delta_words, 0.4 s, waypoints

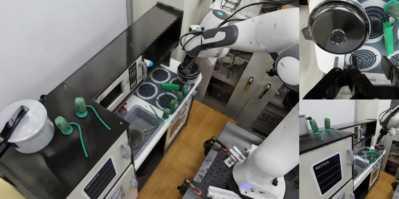R 174 829 822, -27 95 17, -50 1 -87, 44. Camera 964, 0 81 59, 100 0 0

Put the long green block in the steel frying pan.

R left 57 down 54 near 43 tipaway 1 ccw 16 tipleft 2 open 1
